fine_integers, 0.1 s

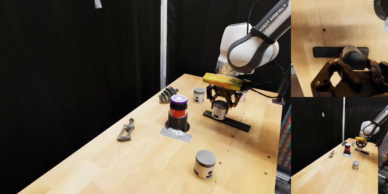R 542 -90 54, -1 1 -100, 100 -7 -1, 58. Camera 412 612 475, 53 -69 -48, -80 -60 -3
54248,-8987,5352,-22943,-21318,10,5809

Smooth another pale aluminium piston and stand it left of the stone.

48668,-8683,5255,-22809,-21273,351,1746
